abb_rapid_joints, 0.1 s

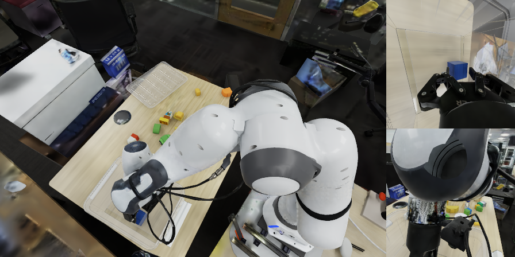R joints 14 26 16 -124 40 147 -14, 448 344 57, -19 42 -89, -12 89 44, 64. Camera 203 311 939, 31 -40 -86, -79 -61 0
MoveAbsJ [14.4,26.4,16.2,-124.2,39.7,146.7,-14.2], vmax, fine, tool0;
g_MoveTo 63.5;

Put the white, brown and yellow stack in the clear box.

MoveAbsJ [14.0,24.5,15.9,-124.9,39.3,145.1,-13.7], vmax, fine, tool0;
g_MoveTo 64.0;
